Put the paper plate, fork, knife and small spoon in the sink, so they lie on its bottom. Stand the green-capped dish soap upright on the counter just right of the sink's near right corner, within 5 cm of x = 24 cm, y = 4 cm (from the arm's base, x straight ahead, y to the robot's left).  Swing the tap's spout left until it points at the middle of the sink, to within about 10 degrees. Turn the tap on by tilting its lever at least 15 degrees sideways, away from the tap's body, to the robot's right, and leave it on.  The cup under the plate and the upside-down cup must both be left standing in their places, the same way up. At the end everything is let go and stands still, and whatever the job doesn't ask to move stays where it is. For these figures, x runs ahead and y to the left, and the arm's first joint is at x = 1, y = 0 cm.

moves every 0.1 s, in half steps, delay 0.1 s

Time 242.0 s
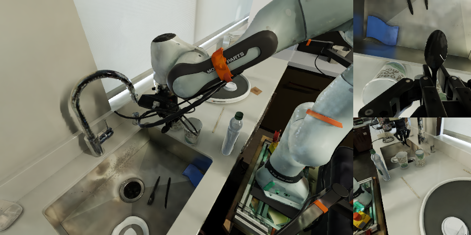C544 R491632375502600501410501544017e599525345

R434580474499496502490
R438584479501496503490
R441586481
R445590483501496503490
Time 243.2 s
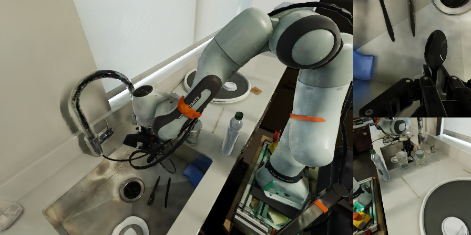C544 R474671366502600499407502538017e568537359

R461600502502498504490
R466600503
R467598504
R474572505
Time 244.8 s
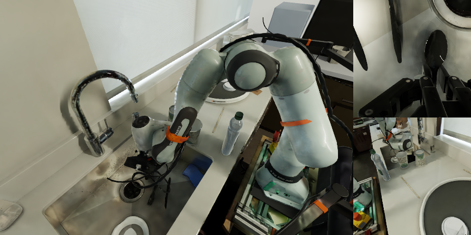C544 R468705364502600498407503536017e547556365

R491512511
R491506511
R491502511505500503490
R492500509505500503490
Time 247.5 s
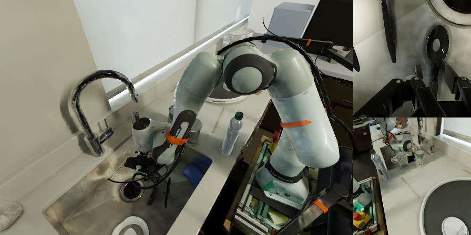C544 R466707365500600500407500536036e546557364

R504392509503490499500
R514354520508480495500
R522336532511466493500
R532336540514456492500
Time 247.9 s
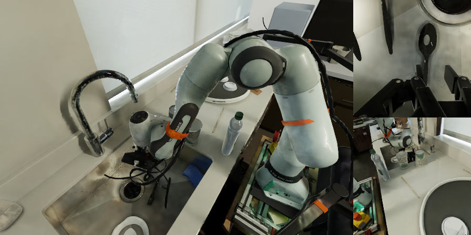C544 R464695367499600502405499531036e551552363

R536352545516450493500
R540370550519446493500
R539386552520444494500
R534394551521444496500
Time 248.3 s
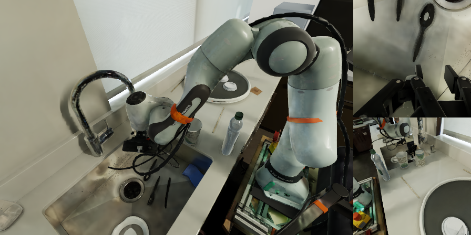C544 R466674374499600509400498508036e562541360

R530400551521444496500
R528404550520444498500
R528408550522444499500
R528412550521444501500
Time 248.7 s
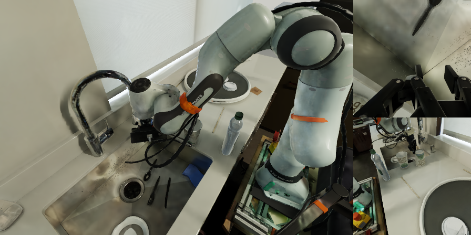C544 R467660381494598518402498481036e571535358

R526414549520442503500
R524418550520442505500
R524420552518442509500
R528422554519442511500
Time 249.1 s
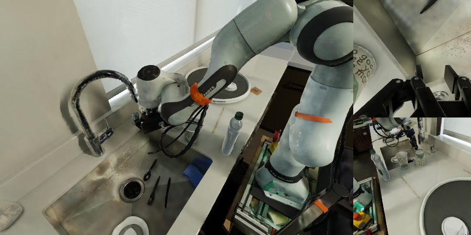C544 R469649389487596524411500455036e580531355

R530426555519442511500
R531426554518442513500
R525428551515444514500
R519430546512444514500
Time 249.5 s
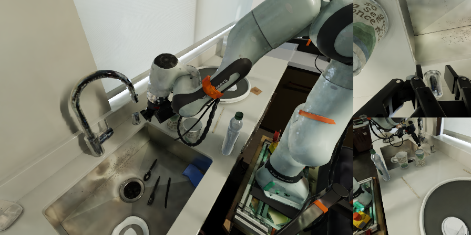C544 R472639397475593527427500431036e589528353

R510432541511444516500
R502436539511444516500
R494438534510444518500
R486440527510444518500
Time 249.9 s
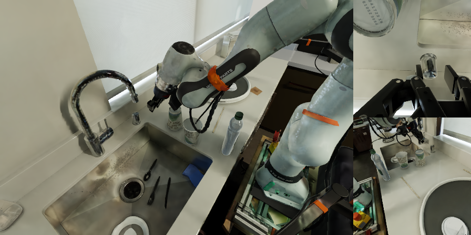C544 R473631405461589523449499414036e595526351

R479442523509444520500
R473442521509444520500
R467442520506442520500
R459438522506442520500
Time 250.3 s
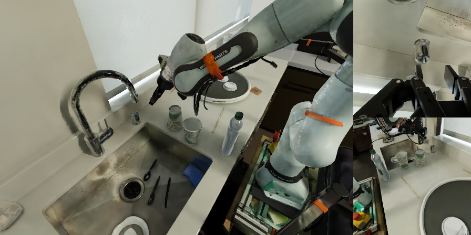C544 R471624409449585513473499404036e598526351

R453438520504442521500
R446438519502442520500
R437440518499440521500
R430442518499440521500
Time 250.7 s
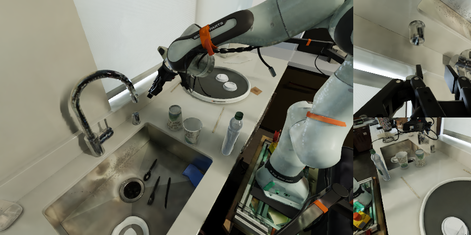C544 R468616412439579499500499400036e598526353

R419446518499440521500
R410448518499442521500
R395462504500456516500
R384474495500468512500
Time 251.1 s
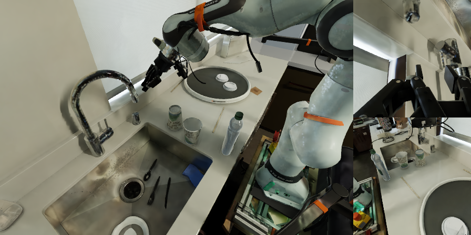C544 R460609413435573481527499404036e593527356

R406488466501486505500
R430494441502498501500
R472494422501510498500
R507488420501518498500
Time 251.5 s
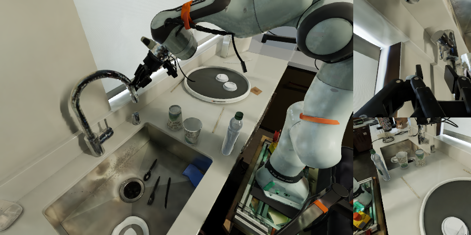C544 R450608408435572476535499406036e586529358

R536486414502522497500
R554484407501524494500
R556486389501524494500
R552486380499524495500
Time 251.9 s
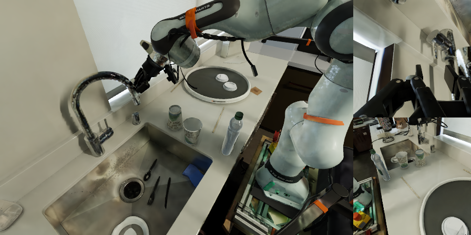C544 R452608400435574484524501403036e591527354

R542484373498522496500
R534486371498522496500
R523484374498524496500
R515484376498524496500
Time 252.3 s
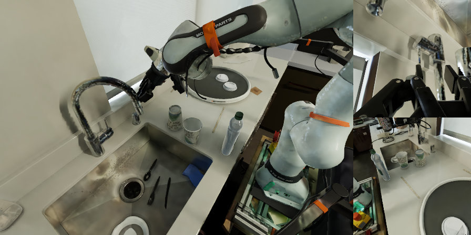C544 R459608385437577492513501401036e602525349

R505484381499526497500
R497486390499526497500
R488486397499528497500
R483486408498526499500
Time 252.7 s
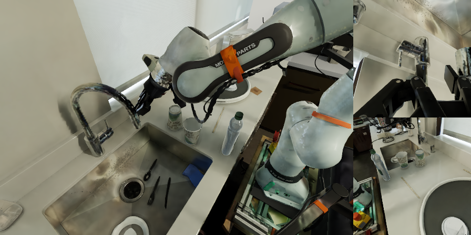C544 R460608368440580499502500400036e607525344

R484486434498520499500
R483486447500518500500
R481486458500516500500
R480484460498514499500
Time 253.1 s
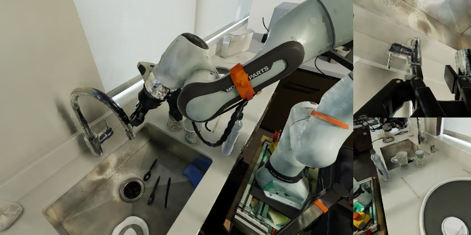C544 R459608357441581505492501400036e607525339

R478484459497512501500
R480484464498510499500
R482484472498508499500
R481486474498506499500
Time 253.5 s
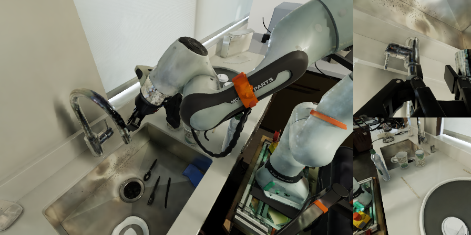C544 R458608352442581508487501401036e606525337

R480486476497506498500
R479486473497506498500
R478486470498506496500
R477486472498504496500
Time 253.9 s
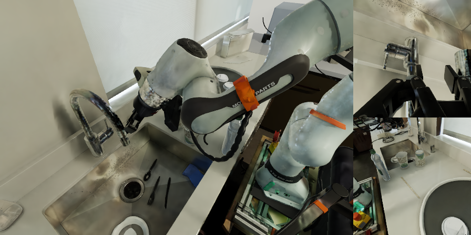C544 R457608350442581510484501401036e605525337

R479486478
R480488483
R482488487
R483488490
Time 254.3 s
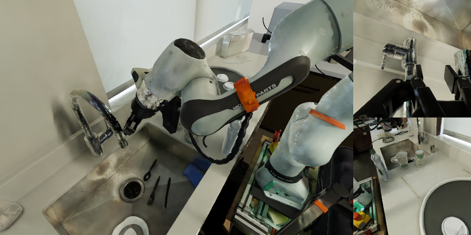C544 R457608349443581510483501401036e605525336

R483488490
R483488490
R483488490
R486492492
